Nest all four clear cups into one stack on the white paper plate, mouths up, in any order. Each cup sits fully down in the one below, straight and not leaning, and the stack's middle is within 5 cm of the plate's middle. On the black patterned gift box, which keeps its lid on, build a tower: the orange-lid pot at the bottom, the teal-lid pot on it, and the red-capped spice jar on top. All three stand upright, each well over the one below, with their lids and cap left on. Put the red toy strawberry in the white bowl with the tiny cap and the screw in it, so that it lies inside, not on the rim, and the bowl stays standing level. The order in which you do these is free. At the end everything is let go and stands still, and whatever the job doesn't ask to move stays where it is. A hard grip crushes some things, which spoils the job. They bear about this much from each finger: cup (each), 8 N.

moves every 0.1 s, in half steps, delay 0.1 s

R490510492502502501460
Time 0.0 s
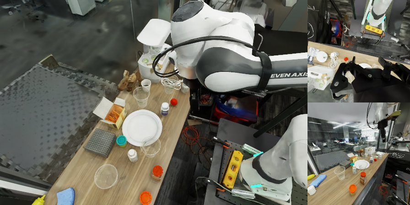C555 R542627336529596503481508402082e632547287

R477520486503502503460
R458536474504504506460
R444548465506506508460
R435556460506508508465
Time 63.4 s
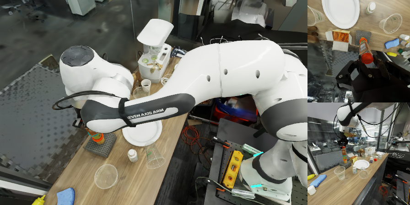C555 R434644323473596505480500402044e570570301

R495508503
R495508503
R497508501
R502508501
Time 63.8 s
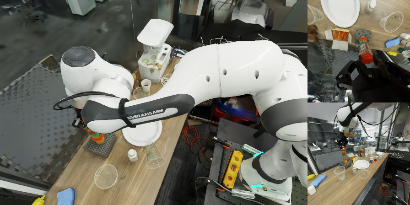C555 R433644324471596506480500402044e570570301

R504508501
R506508500
R506506500
R508506501
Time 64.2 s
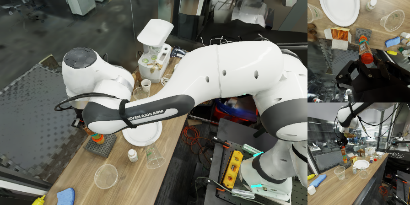C555 R432645324470595506480500402044e570570301

R506504500
R504504499
R504504499
R504504499
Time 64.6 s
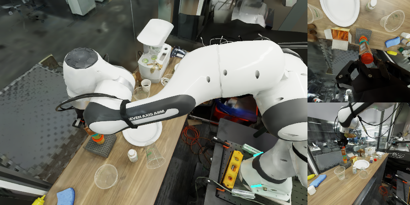C555 R433645324470595506480500402044e570569301

R504504501
R502504501
R502504501
R502504501
R502504501
R502504501
R502504501
R502504501
R502502501501500498522
R502502501501500498522
R503502499501500498522
R500496500501500498515
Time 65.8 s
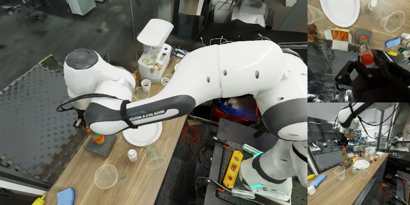C555 R434646324471596506479500402054e570569301

R492464499500500500507
R490440499
R496422480501502498460
R502412461501504496460
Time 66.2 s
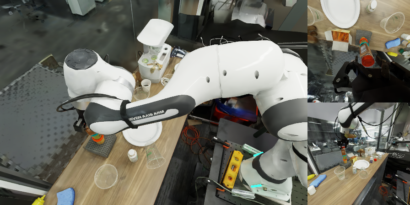C555 R434645324472596506480500402064e570569300

R511426434502506492463
R516444419505510491473
R520464412506512489482
R521478410506514487491
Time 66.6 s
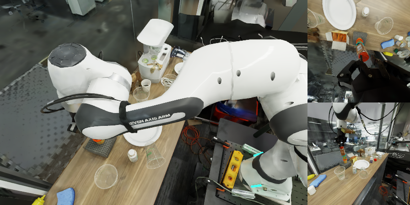C555 R435637314476597507479502402030e571568297

R522490414504516487500
R520498420504516487500
R518510426506516487500
R515520429506516487500
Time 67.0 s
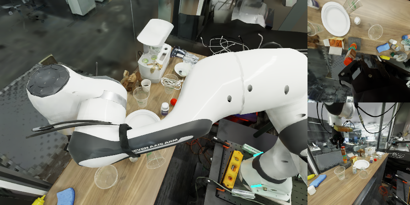C555 R439638300483598510475506403025e571568292

R510536436506516489500
R507548439506516489500
R503558444506516489500
R504564449506516489500
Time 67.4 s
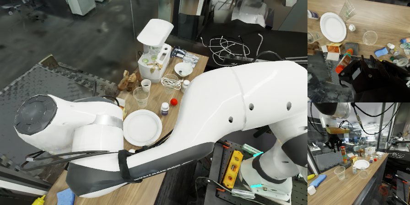C555 R443645289490599513471510405025e570569288

R502564450506514489500
R502562450506514489500
R500560448506514489500
R498556449506514489500
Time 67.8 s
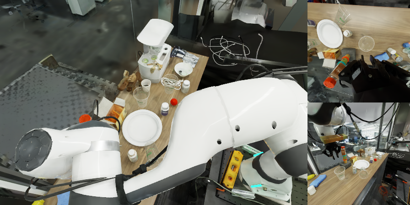C555 R446656281498599515468514406025e566573284

R493538464504512493500
R491530470504512495500
R489524475504512495500
R491520476504512495500
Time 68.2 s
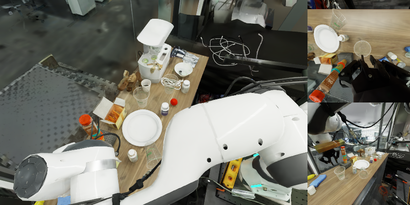C555 R447665275503598517465517408025e563577281

R491518476503510497500
R487510481503508499500
R488508486503508499500
R489504488503508499500
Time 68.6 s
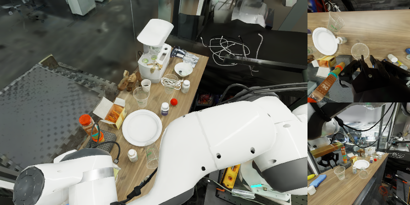C555 R448669272506598518464519409025e561580280

R489504488503508499500
R490504486503508499500
R490504486503508499500
R490504486503508499500
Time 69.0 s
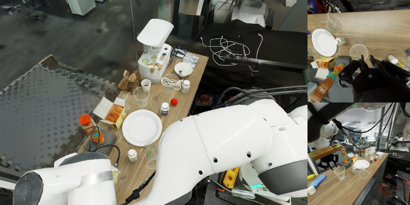C555 R448671270508598518463520409025e560581279

R489500490502506501500
R487494494502506501500
R486490498502506501500
R486488498501506503500
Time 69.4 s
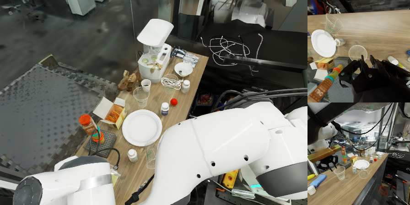C555 R449673269509598518463520409025e559582278

R486490498501506503500
R488490498501506503500
R490492497
R492496498
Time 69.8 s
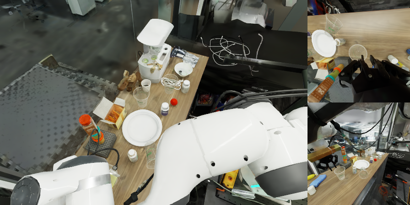C555 R448672269508598519461520410025e559583278

R497498497
R498502499
hold
hold
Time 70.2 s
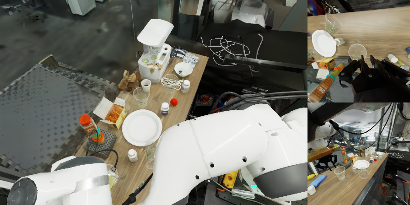C555 R447671269508598519460521411025e558584278

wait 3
R500514500
R499532502
R499554504
R498566506
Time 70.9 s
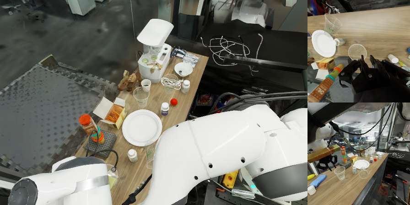C555 R447673269509598519460521411025e557585278

R496564507
R495556509
R495546509
R497536510
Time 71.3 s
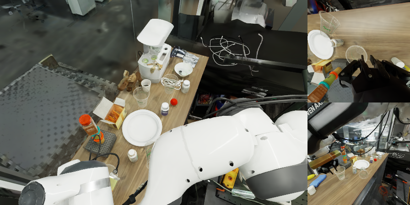C555 R447682269511597520461522411025e556587278

R498526508
R496516505
R497510503
R497508503
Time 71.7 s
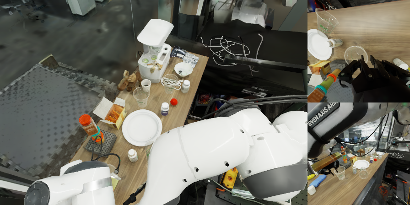C555 R448685270511597520461522411025e555588278

R497508503
R497508503
R499506504
R503502505
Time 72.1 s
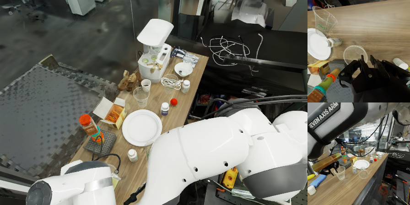C555 R447686270509598519461521411025e555588278

R503496503
R506494502500500500476
R504490499500500500476
R504492499500500500479
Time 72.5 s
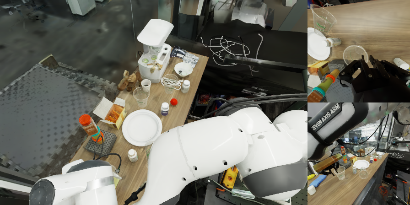C555 R447687271508598519460520411022e555588279

R503496499501500498489
hold
R501502498
R501496498
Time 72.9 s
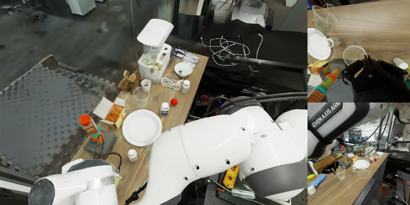C555 R447685271508598519460520411002e556587279

R501488498
R501482498
R501476498
R503478499
R503484499
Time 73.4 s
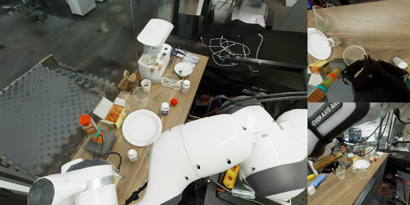C555 R447684271508598519460520411002e556587279

R504490499
R504494499
R504494499
R504494499
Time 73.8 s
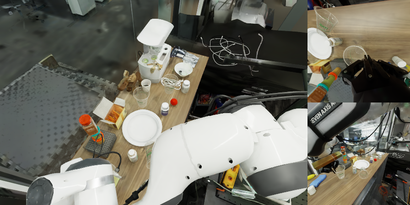C555 R447683271507598519460520411002e556586279

R501494498
R499494497
R497498497
R497502497
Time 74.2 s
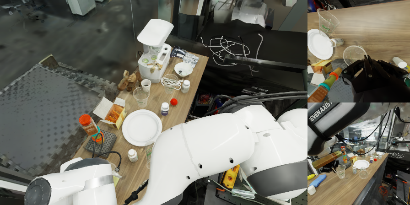C555 R448682271509598519460521411002e556586279

R497504497
R496506499
R496506499
R496506499
R496496501
R497488503
R498462508
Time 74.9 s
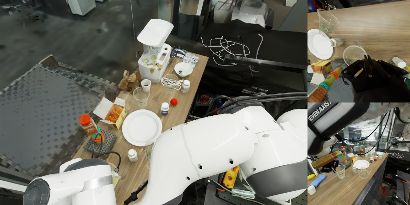C555 R447682271509598519460521411002e556586279

R498442512
R501426530
R506418546
R513430569
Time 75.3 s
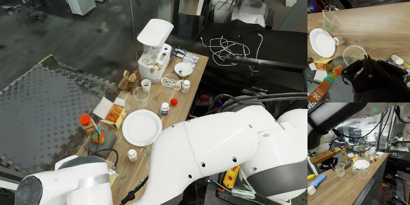C555 R446676272509598520461522411002e557586279

R519446584
R525468592
R532484597
R541494593
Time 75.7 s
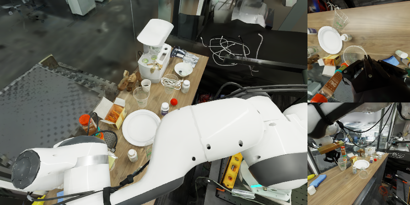C555 R446668284509598520460522411002e558582283

R544496592
R545496588
R548496585496498505497
R552496584498498506497
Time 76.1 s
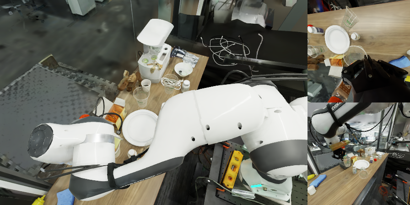C555 R450668298511597520460523411002e561579288

R557496582498498506497
R562498579498498506497
R567500579498498506497
R572502576498498506497
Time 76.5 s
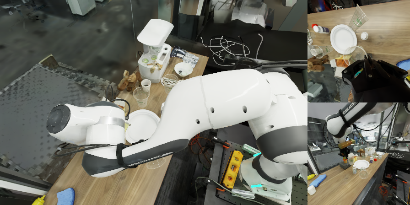C555 R455668311511597520460523411002e565574292

R575504573498498506497
R580506570498498506497
R581508567498498506497
R581508562498498506497
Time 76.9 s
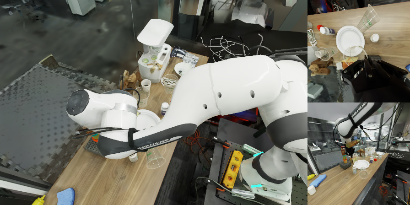C555 R464669322512597519460522411002e570569295

R577506555499498508497
R565504544499498508497
R558502536499498508497
R550500529500496506497
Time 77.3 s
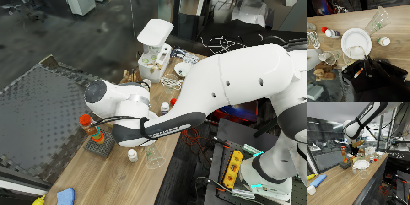C555 R472671331512598519460522411002e575565298

R543500524500496506497
R537500521502498507497
R532500519502498507497
R529498516502498507497
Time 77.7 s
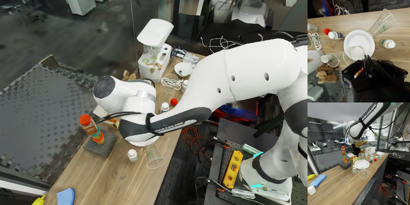C555 R476671334512598518460521411002e578563299

R526498517502496507497
R526498517502496507497
R525498519502498507497
R523496514502498507497
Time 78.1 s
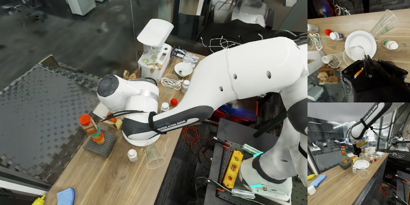C555 R478672336512598518460522411002e579562299

R518496510502498507497
R515496507502496507497
R513496504502496507497
R513496504502498507497
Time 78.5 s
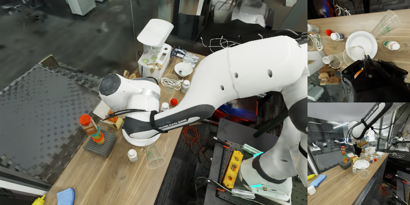C555 R479672337512598518460522411002e580561299

R513496504502498507497
R516496503
R516498503
R511502499
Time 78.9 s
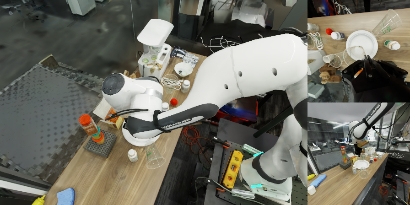C555 R480671337509598519460521411002e582560299

R505504497
R499504497
R496504499
R494502500
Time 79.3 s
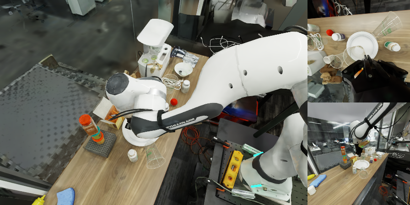C555 R481671337508598519460521411002e584559299

R494502500
R494502500
R494502500
R494502500
R495502503
R495502503
R495502503
R495520503
R496536505
R497536503
R499540504
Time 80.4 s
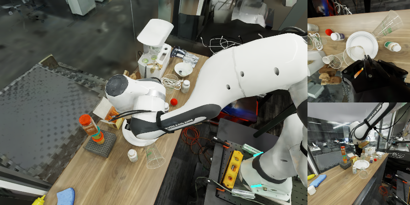C555 R481673337508598519461521410002e582560299

R499538504
R499534502
R501530503
R502520501
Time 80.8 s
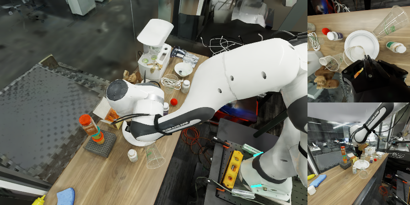C555 R480679338509598519461521410002e580562300

R504518501
R504516501
R504518501
R506520502
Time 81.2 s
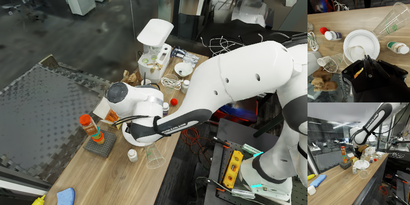C555 R480682338509598519461521410002e578563300

R506518500
R506512500
R506506500
R506502500
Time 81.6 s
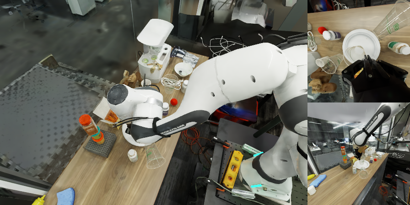C555 R480684338509598519461521410002e577564300

R506500500
R508500501
R508500501
R508500501
R506498500
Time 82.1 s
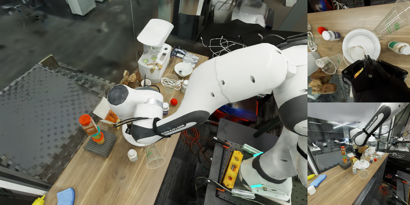C555 R480684338509598519460521411002e577564300

R506496500
R504496499
R504494499
R503494499
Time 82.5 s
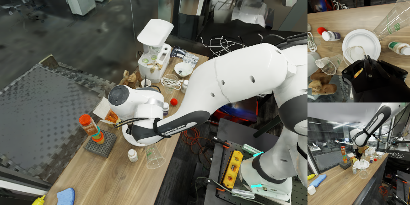C555 R480685338508598519460521411002e578564300

R503496499
hold
hold
hold
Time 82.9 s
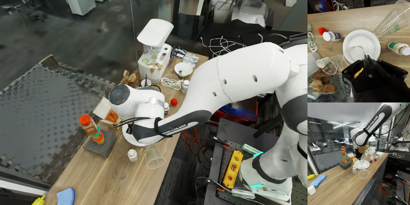C555 R481684338508598519460521411002e578563300

hold
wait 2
R498500499500500500523
R498500499500500500523
R498500499500500500521
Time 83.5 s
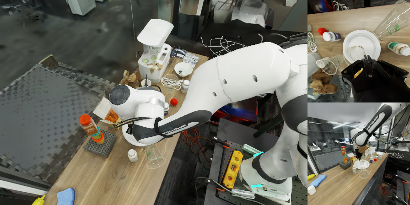C555 R481684338508598519460521411008e578563300

R498500499500500500513
R498482499
R498466499
R499428504
